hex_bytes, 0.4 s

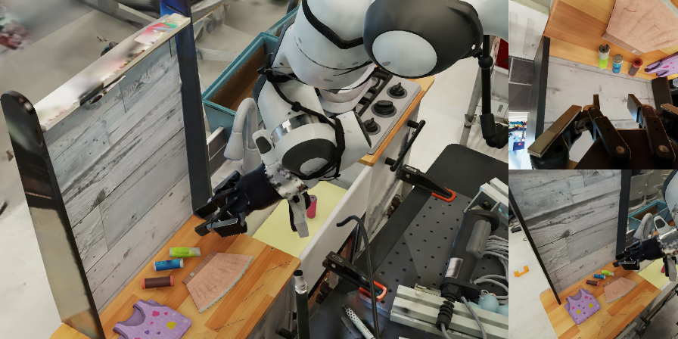R -94 952 894, -80 59 -4, 2 -4 -100, 45. Camera 1050, 0 68 74, 100 0 0

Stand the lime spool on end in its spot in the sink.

7F67FF7EB7F87FB80B7EE
